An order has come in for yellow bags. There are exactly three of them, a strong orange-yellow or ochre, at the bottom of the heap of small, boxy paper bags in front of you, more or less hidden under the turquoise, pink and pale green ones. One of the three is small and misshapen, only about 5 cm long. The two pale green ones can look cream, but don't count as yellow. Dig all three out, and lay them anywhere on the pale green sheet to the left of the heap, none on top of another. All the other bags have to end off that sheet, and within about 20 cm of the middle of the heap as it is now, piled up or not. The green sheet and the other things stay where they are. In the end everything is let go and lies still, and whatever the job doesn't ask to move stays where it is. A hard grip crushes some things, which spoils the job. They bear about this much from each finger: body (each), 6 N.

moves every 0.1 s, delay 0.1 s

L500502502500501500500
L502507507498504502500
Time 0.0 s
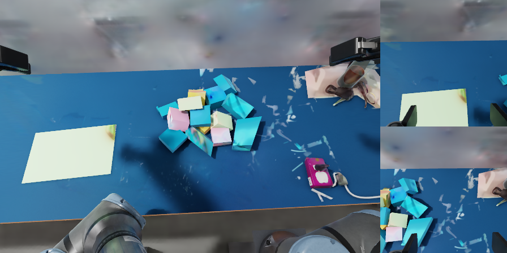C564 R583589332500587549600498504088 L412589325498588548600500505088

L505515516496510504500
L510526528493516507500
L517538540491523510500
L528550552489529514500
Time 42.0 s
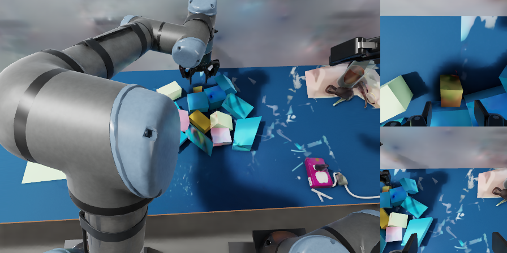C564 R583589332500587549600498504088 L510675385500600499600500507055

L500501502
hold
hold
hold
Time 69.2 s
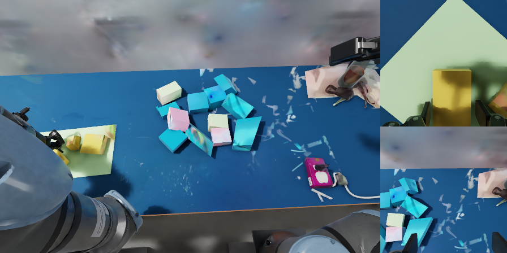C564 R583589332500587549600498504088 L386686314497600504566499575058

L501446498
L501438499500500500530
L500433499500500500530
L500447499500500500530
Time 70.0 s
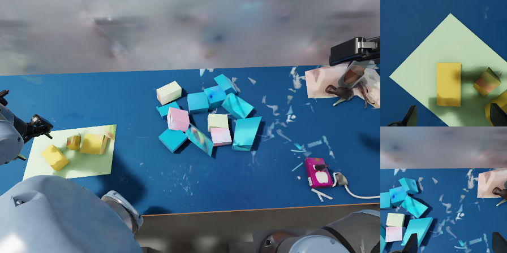C564 R583589332500587549600498504088 L387664313497600504566499575087

L499498500
L499500500
hold
hold
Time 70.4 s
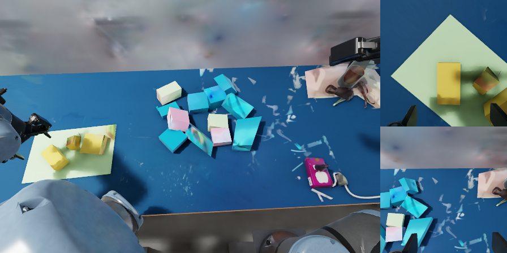C564 R583589332500587549600498504088 L386663313497600504566499575087

hold
hold
hold
hold
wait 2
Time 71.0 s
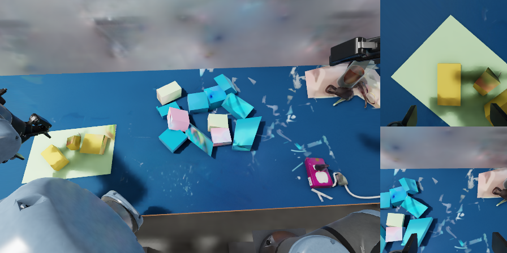C564 R583589332500587549600498504088 L386663313496600504566499575087

hold
hold
hold
hold
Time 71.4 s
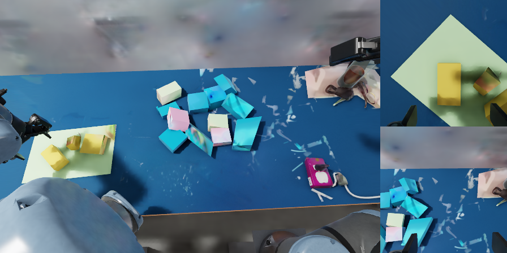C564 R583589332500587549600498504088 L386663313497600504566499575087

hold
hold
hold
hold
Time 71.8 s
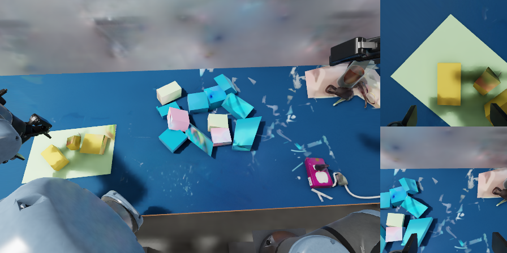C564 R583589332500587549600498504088 L386663313497600504566499575087

hold
hold
hold
hold
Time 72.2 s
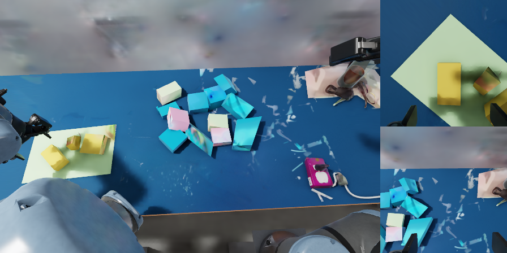C564 R583589332500587549600498504088 L386663313497600504566499575087

done
